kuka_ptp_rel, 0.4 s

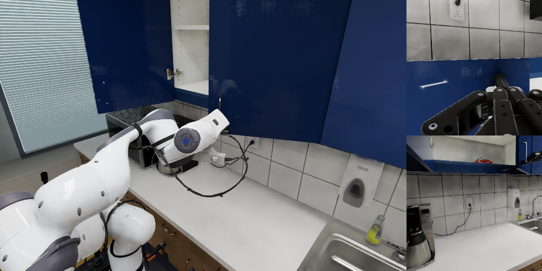R joints 19 -67 -30 -158 27 160 -58, 431 -53 600, 87 42 -26, -43 90 0, 0. Camera -252 -614 960, 67 62 -41, 68 -73 0

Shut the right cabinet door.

PTP_REL {A1 8.95, A2 18.96, A3 1.66, A4 8.03, A5 4.14, A6 16.87, A7 5.11}
